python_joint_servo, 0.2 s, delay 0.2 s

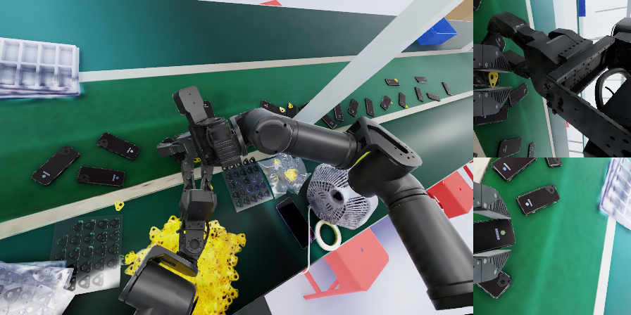R joints -77 -25 85 -83 -122 34 -49, 574 15 83, 45 24 -86, 31 -94 -10, 49. L joints -8 23 -40 -120 25 28 26, 502 -35 118, 89 -38 -24, -39 -92 0, 23. Camera 297 162 691, 26 -46 -85, -38 -86 34
right.servo_j([-1.352, -0.442, 1.487, -1.442, -2.123, 0.592, -0.859])
right.gripper.move(0.049)
left.servo_j([-0.132, 0.397, -0.694, -2.091, 0.436, 0.497, 0.453])
left.gripper.move(0.023)

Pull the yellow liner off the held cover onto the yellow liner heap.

right.servo_j([-1.351, -0.388, 1.511, -1.357, -2.055, 0.570, -0.811])
right.gripper.move(0.007)
left.servo_j([-0.086, 0.455, -0.678, -2.185, 0.472, 0.551, 0.459])
left.gripper.move(0.016)
